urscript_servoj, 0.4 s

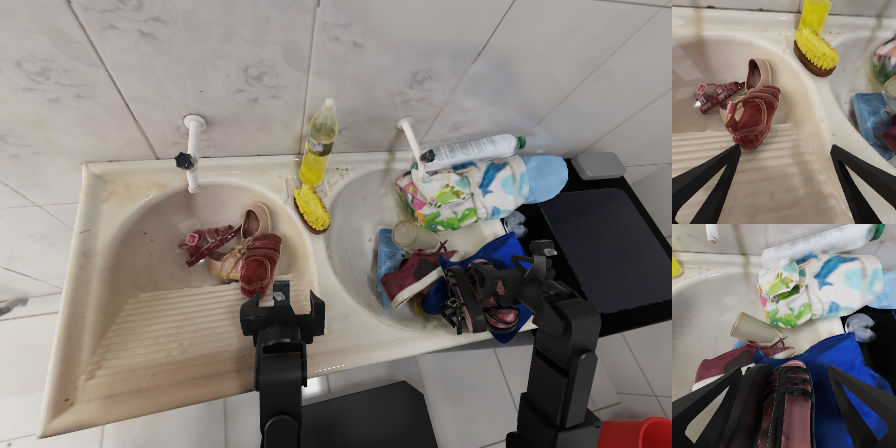R joints -11 6 -2 -120 -5 0 80, 439 -238 92, 77 -3 -64, -1 -100 3, 99. L joints 8 -12 -3 111 17 2 -66, 457 209 37, 77 -15 -62, -14 -99 6, 100. Camera 337 240 638, 39 -25 -89, -21 -96 18
servoj([-0.1921, 0.1123, -0.0297, -2.0860, -0.0907, -0.0060, 1.4042]) # right
rq_move(2) # right
servoj([0.1313, -0.2125, -0.0527, 1.9415, 0.2960, 0.0415, -1.1461]) # left
rq_move(1) # left

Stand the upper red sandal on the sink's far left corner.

servoj([-0.1904, 0.1077, -0.0254, -2.0852, -0.0846, -0.0074, 1.4015]) # right
servoj([0.2398, -0.5506, -0.2253, 1.8140, 0.6594, 0.0620, -1.0882]) # left
rq_move(2) # left
